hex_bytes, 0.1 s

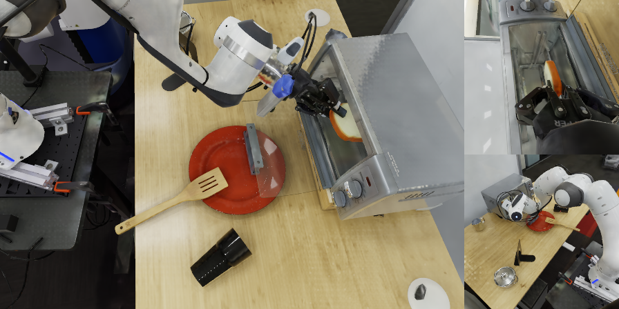R 261 612 410, 82 35 -45, -31 94 16, 26. Camera 747, 0 90 44, 100 0 0

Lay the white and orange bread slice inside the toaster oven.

7FF7E978B800800800B35
